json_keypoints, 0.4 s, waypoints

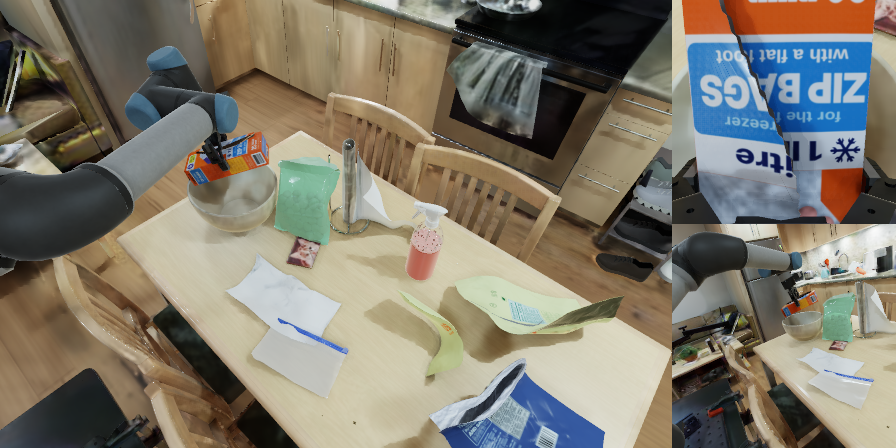R 736 470 224, 20 -18 -96, -68 -74 0, 74. Camera 298 -327 917, 49 45 -75, 67 -74 0
{"arm": {"points": [711.5, 491.6, 339.5, 767.2, 504.5, 224.0, 703.8, 435.3, 223.9]}}

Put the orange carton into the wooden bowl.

{"arm": {"points": [709.9, 491.2, 283.9, 752.0, 489.4, 168.3, 715.7, 449.8, 168.2]}}
